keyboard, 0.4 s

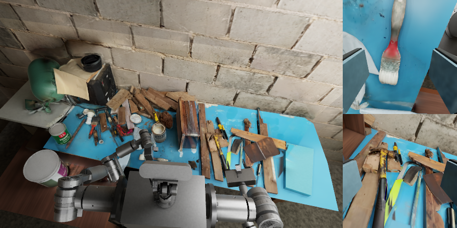R 410 1152 440, 5 36 93, 97 -24 4, 82. L -116 1243 534, 8 100 -2, 7 -3 -100, 62. Camera 1362, 1 82 57, 100 -2 0

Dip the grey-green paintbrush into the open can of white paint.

L> d47 f20 s6 e10 l1 x1
